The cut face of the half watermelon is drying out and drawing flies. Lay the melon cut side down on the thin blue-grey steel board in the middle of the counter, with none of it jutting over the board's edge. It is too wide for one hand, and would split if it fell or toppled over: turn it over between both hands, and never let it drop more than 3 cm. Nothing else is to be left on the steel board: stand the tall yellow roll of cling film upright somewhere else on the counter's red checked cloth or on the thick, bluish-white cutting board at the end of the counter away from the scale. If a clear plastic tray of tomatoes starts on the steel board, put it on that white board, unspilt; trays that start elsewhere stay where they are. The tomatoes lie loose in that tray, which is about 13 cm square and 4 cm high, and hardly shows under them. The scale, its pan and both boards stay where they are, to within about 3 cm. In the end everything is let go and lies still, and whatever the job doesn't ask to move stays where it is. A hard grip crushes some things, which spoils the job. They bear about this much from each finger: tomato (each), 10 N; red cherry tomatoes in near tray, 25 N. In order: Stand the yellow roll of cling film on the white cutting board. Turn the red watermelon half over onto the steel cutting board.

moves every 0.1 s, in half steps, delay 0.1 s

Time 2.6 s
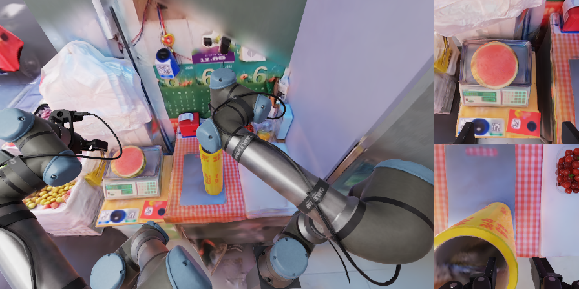C552 R502668372500600500600500508040 L384650359496589546600499509087

R502522500500500500461
R502510500500500500461
R500500500500500500462
R500500500500500500477
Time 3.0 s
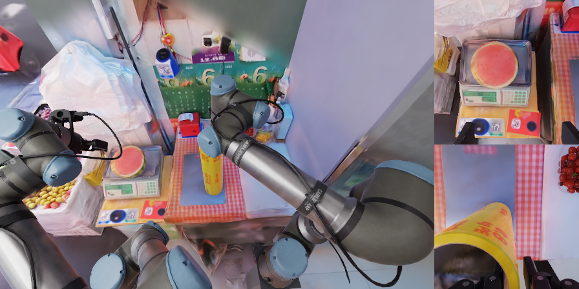C552 R502670372500600500600500508011 L384650359496589546600499509087

R500500498500500500490
R500500498500500500490
R500500498500500500490
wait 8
R502488500
R504476500
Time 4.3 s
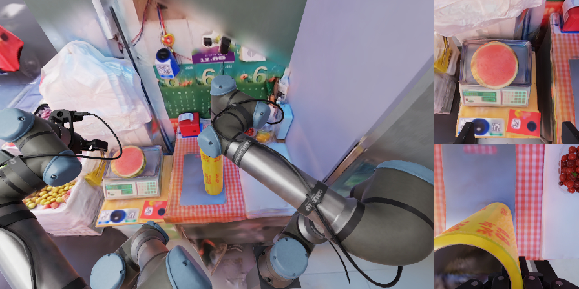C552 R502670372500600500600500508011 L384650359496589546600499509087

R526466506
R548464507
R583466512500498500490
R603470514
